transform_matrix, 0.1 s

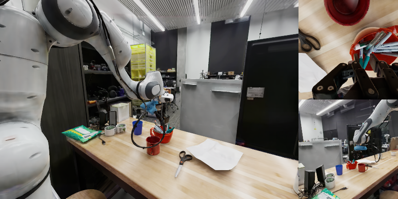R 611 -89 140, 23 -8 -97, 48 88 4, 29. Camera -35 -407 447, 82 54 -19, 55 -84 -1
matrix: -0.848 0.477 0.231 0.611 0.471 0.878 -0.085 -0.089 -0.243 0.037 -0.969 0.140; gripper: 0.029

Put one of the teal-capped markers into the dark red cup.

matrix: -0.870 0.448 0.207 0.646 0.461 0.887 0.013 -0.105 -0.178 0.107 -0.978 0.143; gripper: 0.028
